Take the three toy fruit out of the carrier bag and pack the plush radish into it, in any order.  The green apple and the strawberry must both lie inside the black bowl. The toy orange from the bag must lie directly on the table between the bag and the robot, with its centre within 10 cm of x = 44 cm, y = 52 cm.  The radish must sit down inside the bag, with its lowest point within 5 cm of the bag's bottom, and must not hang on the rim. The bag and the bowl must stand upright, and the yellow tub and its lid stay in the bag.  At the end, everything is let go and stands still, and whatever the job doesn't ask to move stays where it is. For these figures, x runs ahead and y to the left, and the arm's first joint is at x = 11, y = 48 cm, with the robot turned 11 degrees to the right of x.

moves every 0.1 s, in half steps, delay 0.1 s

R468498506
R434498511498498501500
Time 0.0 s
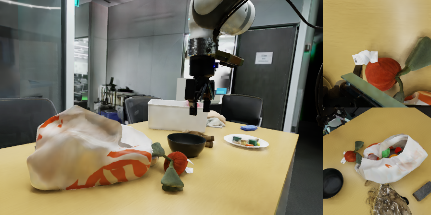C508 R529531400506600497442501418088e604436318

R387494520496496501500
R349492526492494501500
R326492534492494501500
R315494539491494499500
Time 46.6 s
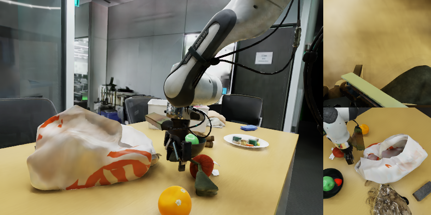C508 R514578414500600499459501591088e575439344

R516334497
R568348488504496501500
R615380479504494501500
R646428471504492501500
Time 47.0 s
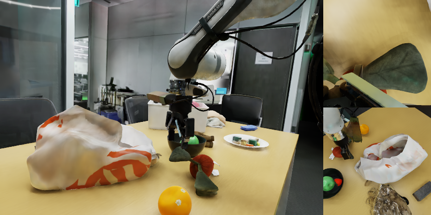C508 R518556415500600499457501590088e588436336

R656464464503488501500
R613488465503490501500
R566498470503492501500
R528502476
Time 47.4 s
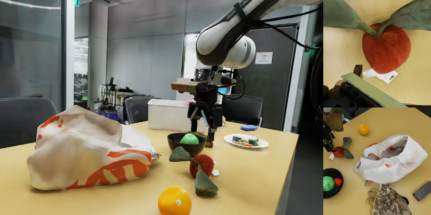C508 R536550412500600499454500589088e600435327

R512504484
R508506491
R506506494
R504504494
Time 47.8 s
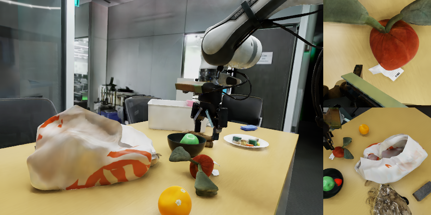C508 R537551411500600499453501588088e603435324

R503502495
hold
hold
R496500501
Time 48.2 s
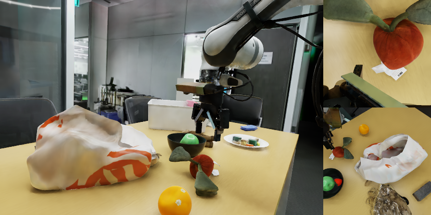C508 R538551410501600500452501588088e603435324

R497500503
R497502503
R497502503
hold
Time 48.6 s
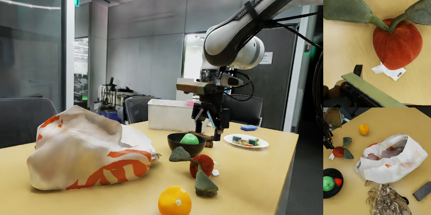C508 R538551410500600500452500588088e604435324

hold
hold
hold
hold
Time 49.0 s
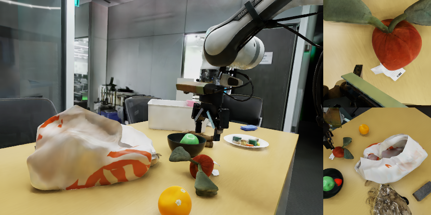C508 R538551410500600500452499588088e604435324

R494530502
R487558504
R486586502
R488602502
R492604501
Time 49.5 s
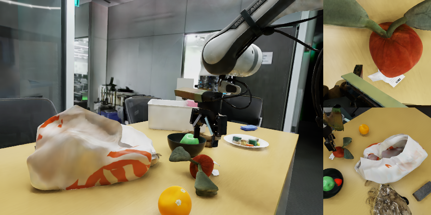C508 R536559410500600502452498588088e600435328

R494598502
R496582501
R497568503
R497558503
